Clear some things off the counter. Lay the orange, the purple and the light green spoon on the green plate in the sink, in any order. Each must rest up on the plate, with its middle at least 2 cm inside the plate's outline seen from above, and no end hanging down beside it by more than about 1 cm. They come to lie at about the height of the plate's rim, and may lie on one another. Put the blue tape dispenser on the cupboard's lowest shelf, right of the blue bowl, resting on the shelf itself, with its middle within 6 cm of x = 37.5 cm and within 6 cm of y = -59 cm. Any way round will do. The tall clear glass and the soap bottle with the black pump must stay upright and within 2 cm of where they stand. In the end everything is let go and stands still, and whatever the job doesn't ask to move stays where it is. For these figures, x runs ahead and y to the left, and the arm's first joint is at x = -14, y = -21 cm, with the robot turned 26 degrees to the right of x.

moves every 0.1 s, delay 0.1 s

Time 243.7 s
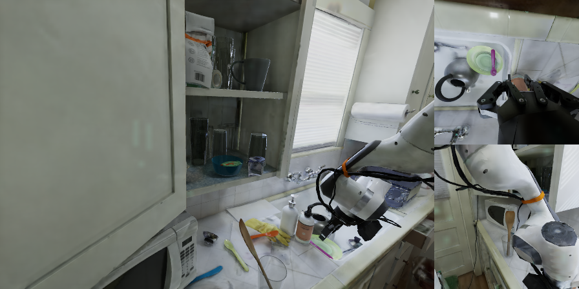C515 R623646409479594525416496446042e629502317

R459495476500496501506
R458495478500496501500
R456495480500496502506
R455495482500496502500
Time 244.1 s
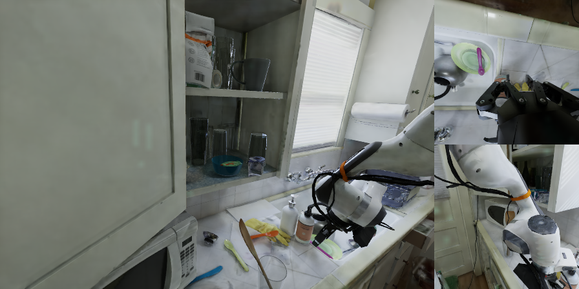C515 R611646401476594523420495440049e628500313

R455495484500495502506
R454495486500495502500
R453495488500494503505
R453496490500494503500
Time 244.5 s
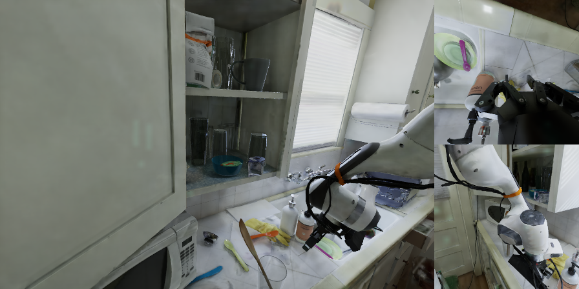C515 R597645395473594521425493434055e626500310

R452496493501494503500
R451496496501493503500
R449496500501492504500
R448496503501491504500
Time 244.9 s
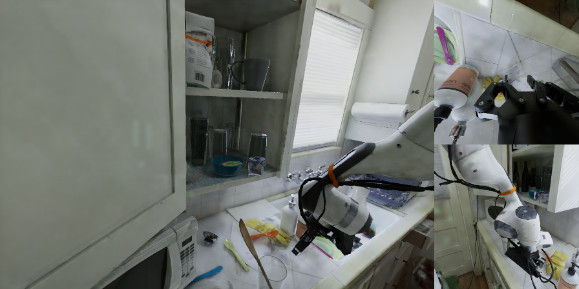C515 R584644390469593519430491429057e624500308

R447498506501490504500
R446501507500489504500
R444504509499488504500
R444506510499488504500
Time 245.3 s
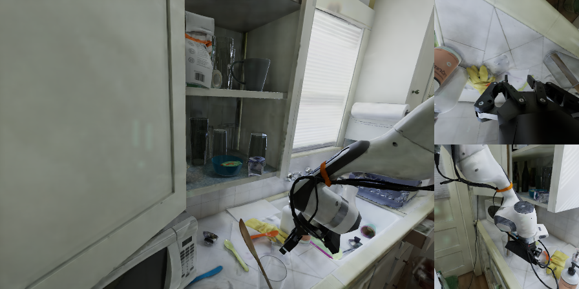C515 R570641389464592518438490422057e621500308

R443506513499488504500
R443507514499488504500
R445507514499488503500
R451507514499489503500
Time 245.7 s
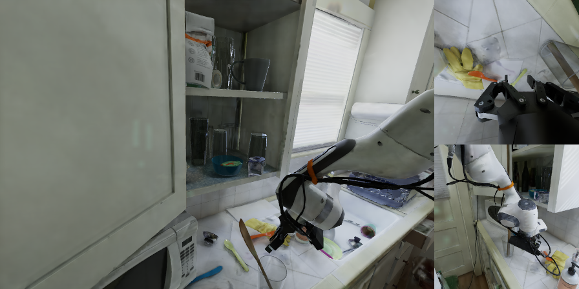C515 R557641390459590514446489416057e618502311

R458508513499490502500
R470508512499493501500
R475508511499493501500
R477508509498494501500
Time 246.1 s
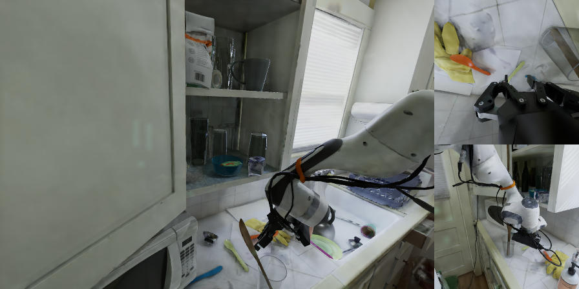C515 R546640392456589511454488412057e613504314

R477507509498494501500
R479507509498494501500
R480507508499495500500
R482508508499495500500
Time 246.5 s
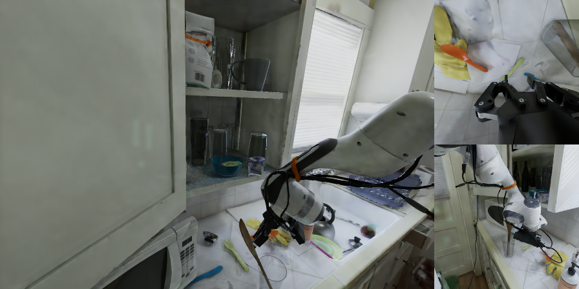C515 R541640393454588509457487410057e612505316

R482508507499495500500
R482508507499495500500
R485508507498496500500
R488508506498496500500
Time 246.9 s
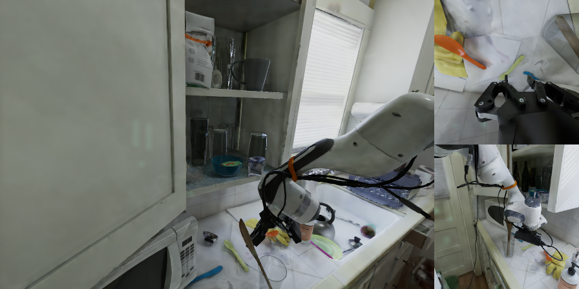C515 R538640393453588509460487409057e611506316

R491508506498497500500
R492508506498497500500
R493507506
R493507506
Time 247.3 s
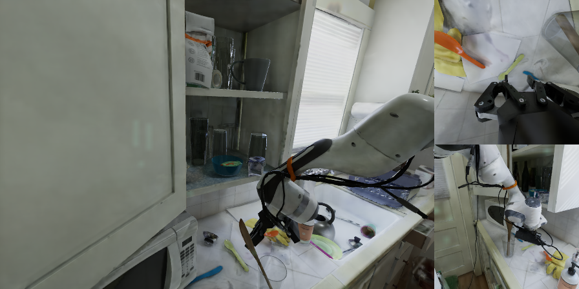C515 R537641393453588508461487409057e610507317

R495507506
R497506506
R499503504
hold
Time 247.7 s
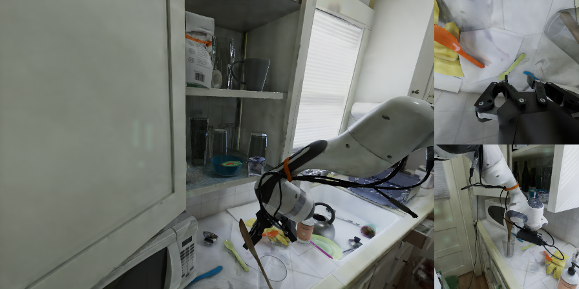C515 R536642394453588506463486408057e609508319

hold
R500497498
R500498497
R500498497
R500498497
R501498498
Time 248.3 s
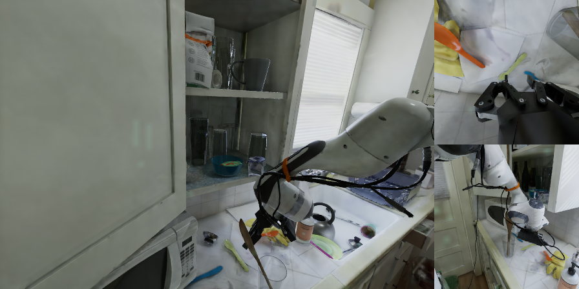C515 R536643395453588505463486408057e608509320

R501498498
R502498498
R502498498
R496510498
R491522498
R491523499
R490530503
R489532507
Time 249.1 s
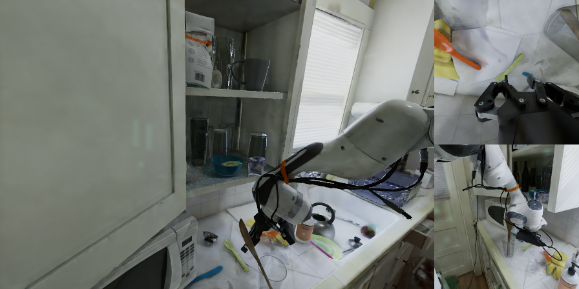C515 R534645392453588504463484408057e607509321

R487531510
R489525511
R490523511
R491520511503501500500
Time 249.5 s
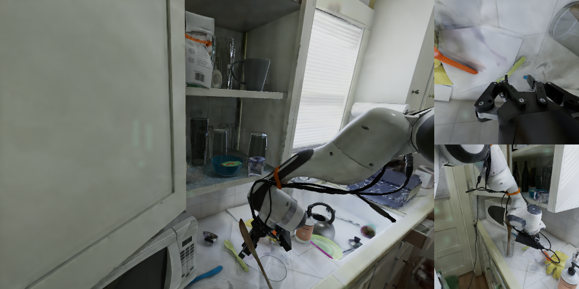C515 R532652392453588503463484409057e604513324

R491519510503501500500
R491518509
R492518509
R494515509
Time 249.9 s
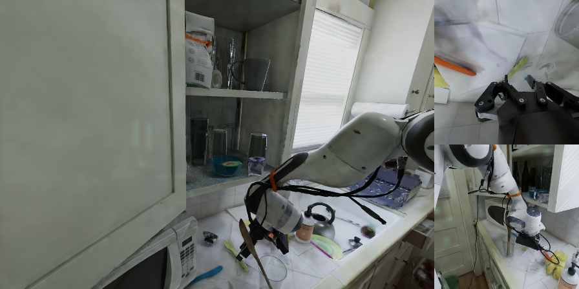C515 R530654393453588504463484409057e602515326

R495516509
R496516509
R497515508
R497513508
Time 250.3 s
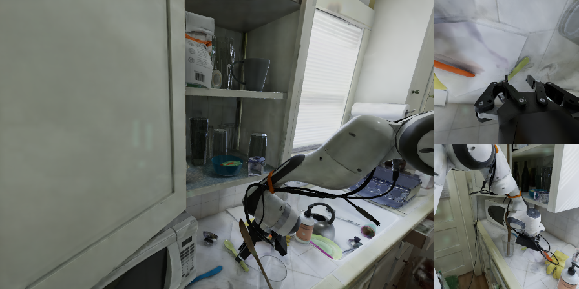C515 R529657393453588504463484409057e601516327

R498511508
R498509508
R498509508
R498509507502500500460
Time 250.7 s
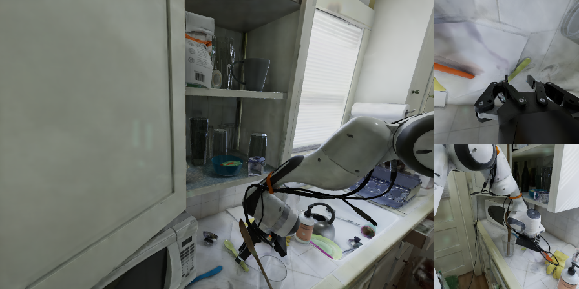C515 R529658393453588504462485409057e600517328

R498508506502500500460
R498506504501500500460
R499503503501500500460
R499501501500500500462
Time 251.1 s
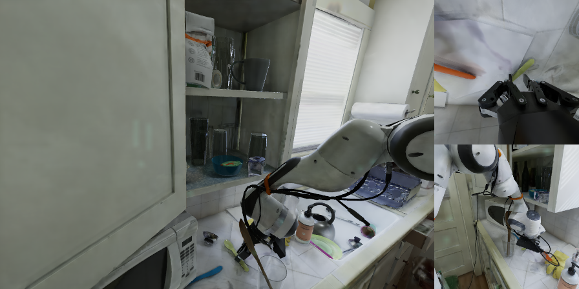C515 R529660395453588506462486408033e599519329

R500499500500500500471
R502501498500500500480
R505503496499500499489
R504504495
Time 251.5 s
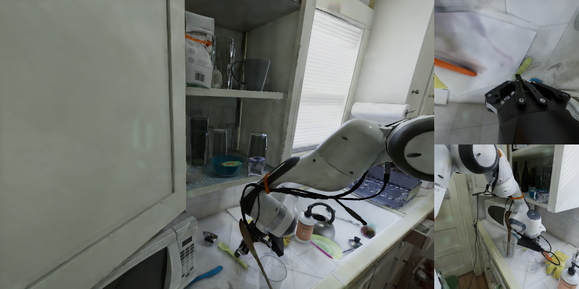C515 R528659396453588507462487408001e599519329

R503503495
R503503495
R503502495
R503502495
R503502495
R503502495
R503502495
R503502495
R503502495
R503502495
R503502495
R503502495
R503502495
R503502495
R503502495
R503502495
R503502495
R503502495
R503502495
R503502495
R502497497499500499540
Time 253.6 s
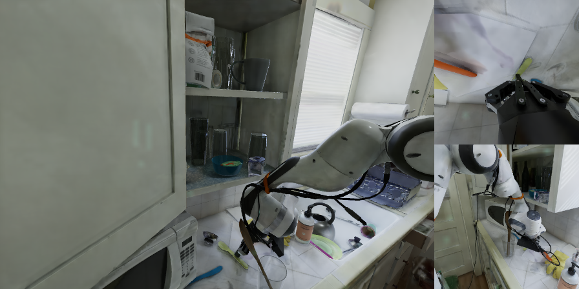C515 R528659396453588507462487408000e599519329

R500492500499500499540
R497491501501500500540
R493490502502500501534
R492490502502501501525
